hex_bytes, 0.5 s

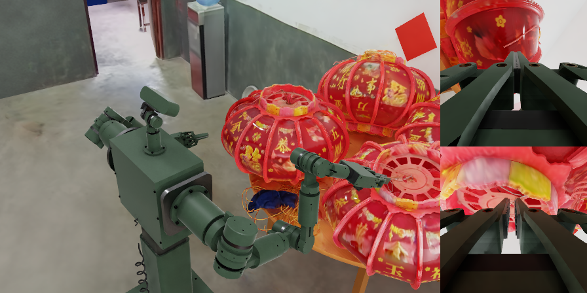R 561 880 1088, 78 46 42, -47 0 88, 7. L -75 1129 1750, 91 -37 -17, -38 -92 -4, 0. Base. Head 0 34. Camera 1298, 0 56 83, 100 0 0

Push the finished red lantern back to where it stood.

8898A07CE8107B77F5EDB800800800800800800FFF800800800800800
